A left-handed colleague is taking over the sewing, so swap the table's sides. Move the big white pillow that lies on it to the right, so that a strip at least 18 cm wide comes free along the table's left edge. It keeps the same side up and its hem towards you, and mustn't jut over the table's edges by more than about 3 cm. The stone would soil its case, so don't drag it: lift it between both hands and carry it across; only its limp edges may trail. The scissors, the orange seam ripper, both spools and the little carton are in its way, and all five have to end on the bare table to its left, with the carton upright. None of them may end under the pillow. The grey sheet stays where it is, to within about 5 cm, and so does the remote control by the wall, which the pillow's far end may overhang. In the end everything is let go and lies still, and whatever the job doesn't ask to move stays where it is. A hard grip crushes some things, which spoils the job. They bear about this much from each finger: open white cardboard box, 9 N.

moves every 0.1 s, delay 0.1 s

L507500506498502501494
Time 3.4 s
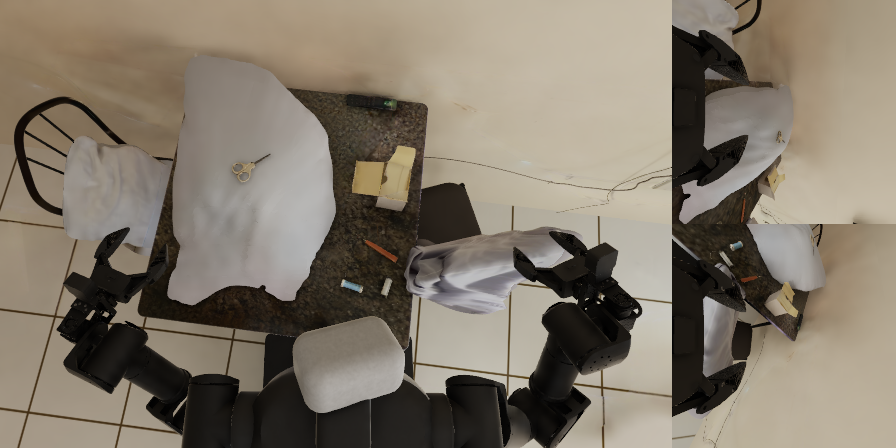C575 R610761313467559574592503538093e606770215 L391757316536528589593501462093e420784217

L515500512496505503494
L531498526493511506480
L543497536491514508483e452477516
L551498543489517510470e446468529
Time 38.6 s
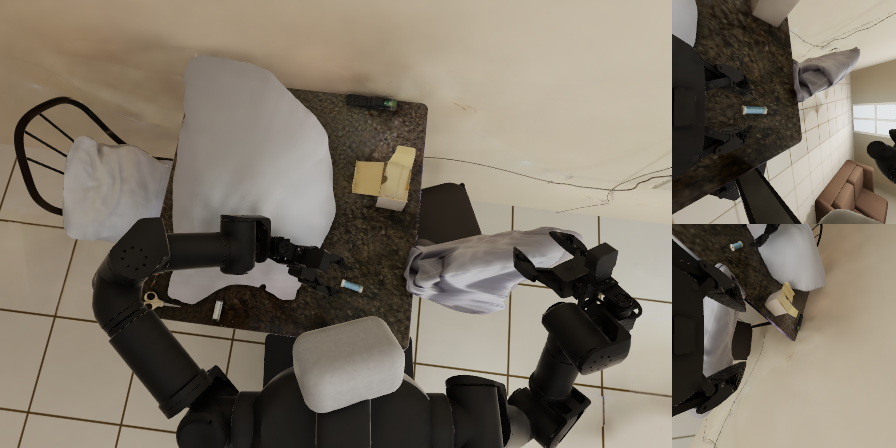C575 R610761313467559574592503538092e606770215 L505808292567571478468500405051e403703281

L515519495
L508516496
L504514500
L504513500
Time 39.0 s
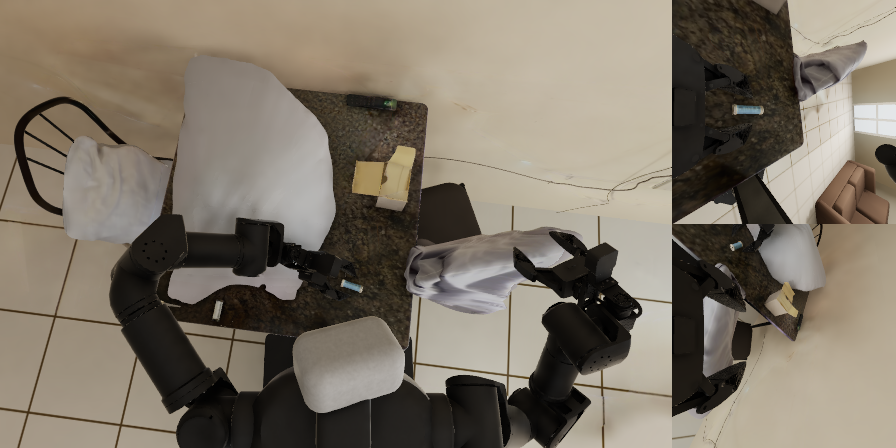C575 R610761313467559574592503538092e606770215 L510815290567571477468500405051e408708285

L502508501501500499460
L501503500501500499460
L500501501500500500460
L499500501500500500477
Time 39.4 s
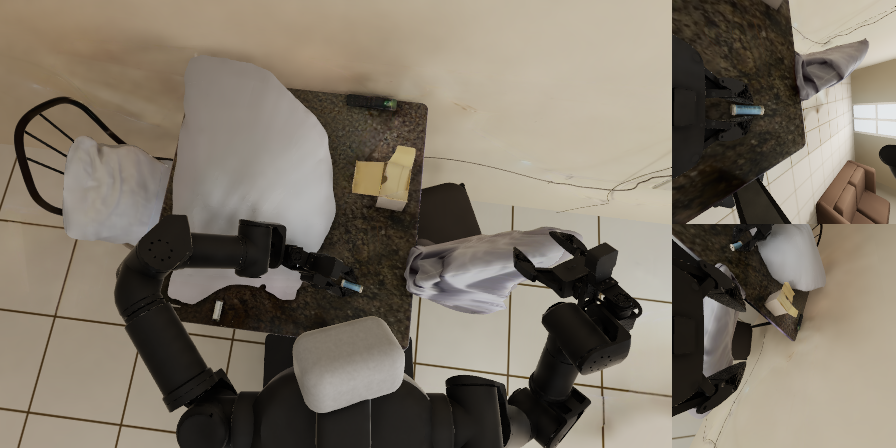C575 R610761313467559574592503538092e606770215 L511818290567570478468500405022e409711286

L499500501500500500482
L499500501500500500482
L499501500500500500482
L498493501
L496486501
L493471502
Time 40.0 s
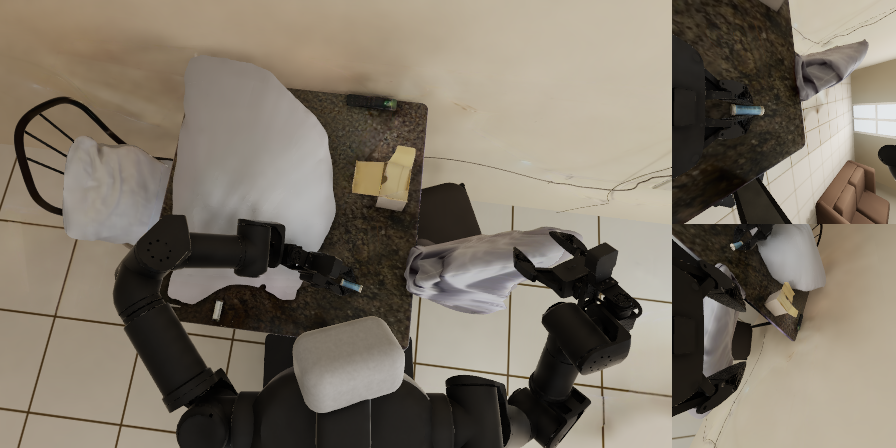C575 R610761313467559574592503538092e606770215 L511816290567570478468500405019e408709285

L491462502
L493467504
L496476502
L498488500
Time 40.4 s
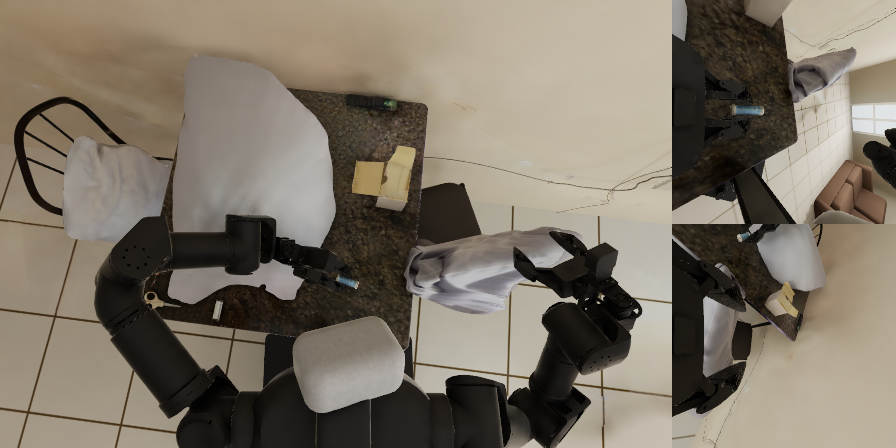C575 R610761313467559574592503538092e606770215 L508804291567571478468500405019e403702281

L500495500
hold
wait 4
L492499498500498500490
L484499497500496499490
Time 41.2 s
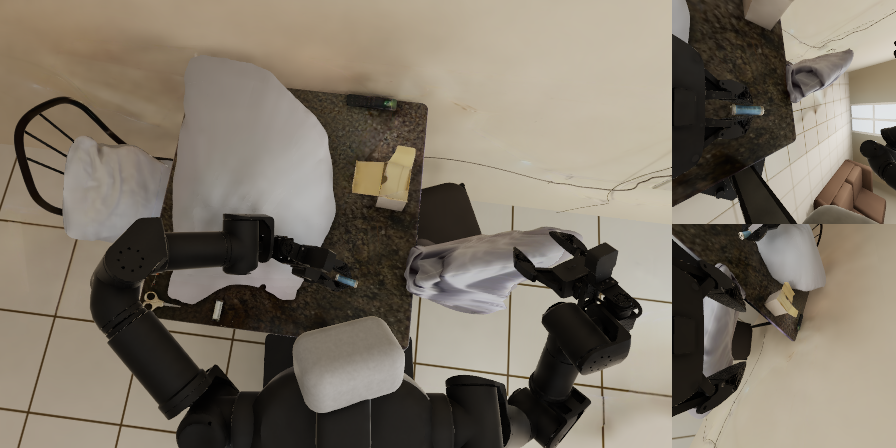C575 R610761313467559574592503538092e606770215 L507802291568570478469500405019e401701279

L465501494499491498490
L451502491499487497490
L440502489498484496490
L437501487498483496490
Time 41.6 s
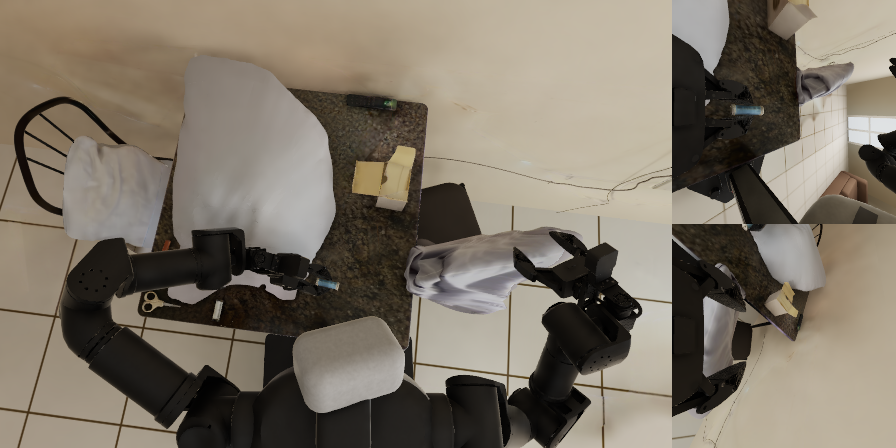C575 R610761313467559574592503538092e606770215 L492802289572568487481501402019e387704264

L436500488499482496490
L447499490499485496490e469577372
L470497495499488495490
L463494499501485496490
